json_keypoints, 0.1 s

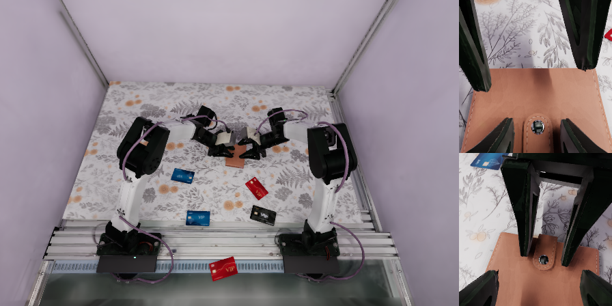R 355 -79 57, -6 83 -56, 100 6 -2, 59. L 360 -38 30, -14 -80 -59, -99 17 2, 34. Camera -110 4 850, 49 -4 -87, 0 -100 4
{"right": {"points": [361.8, -178.1, 123.6, 315.6, -81.0, 57.4, 394.1, -76.6, 55.7]}, "left": {"points": [377.0, 57.9, 100.7, 332.9, -33.0, 30.5, 386.6, -42.0, 29.6]}}

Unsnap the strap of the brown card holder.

{"right": {"points": [361.9, -178.2, 123.5, 315.8, -81.0, 57.4, 393.8, -76.6, 55.8]}, "left": {"points": [375.3, 56.4, 97.8, 334.7, -34.0, 25.0, 387.5, -41.4, 24.3]}}
